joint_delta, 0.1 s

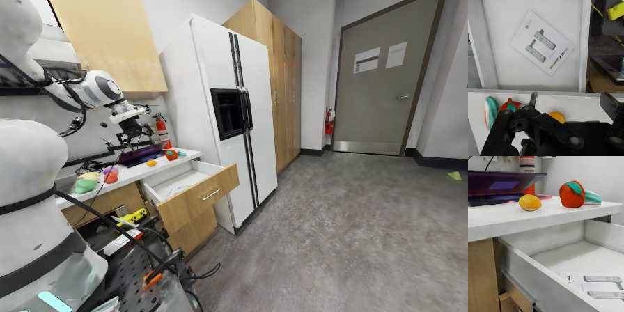R joints 61 -13 -5 -140 -13 133 -26, 291 384 351, 19 2 -98, -98 -2 -19, 89. Camera 193 -447 452, 62 72 -31, 72 -68 -15

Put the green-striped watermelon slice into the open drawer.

R483580466578536495425499
